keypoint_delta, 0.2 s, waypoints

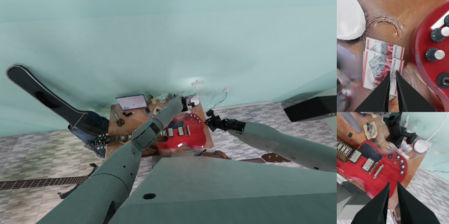R 295 680 209, -34 85 40, 77 1 64, 18. L 185 883 397, 35 94 1, 7 -1 -100, 13. Base. Head 0 66. Camera 919, 1 92 39, 100 -1 0

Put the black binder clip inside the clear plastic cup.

R500500500503500503497500497 L502473500501500504501500495 B500500500
